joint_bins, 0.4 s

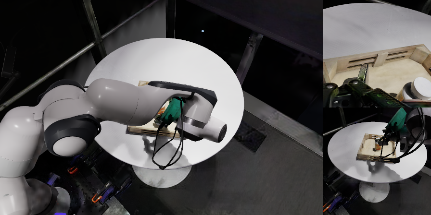R joints -13 41 -18 -93 62 80 22, 592 -55 176, -1 91 -42, 95 14 27, 88. Camera 198 -454 1017, 40 38 -84, 69 -72 0

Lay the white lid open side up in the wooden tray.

116 154 135 152 150 127 159 255
